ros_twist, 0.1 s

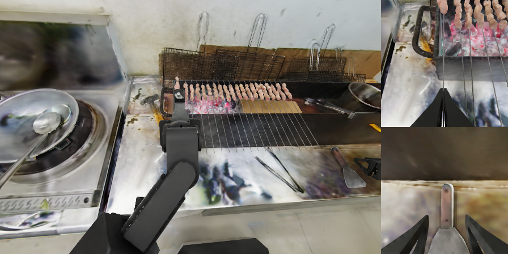R 469 -535 90, 77 1 -64, 1 -100 1, 49. L 539 260 279, 70 0 -71, 0 -100 0, 2. Camera 277 270 667, 55 -9 -83, -7 -100 7

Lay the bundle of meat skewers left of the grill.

right_twist: {linear: {x: -0.012, y: 0.001, z: -0.012}, angular: {x: 0.02, y: -0.04, z: 0.03}}
right_gripper: {position: 0.050}
left_twist: {linear: {x: 0.003, y: -0.004, z: 0.004}, angular: {x: 0.00, y: 0.00, z: 0.00}}
left_gripper: {position: 0.000}
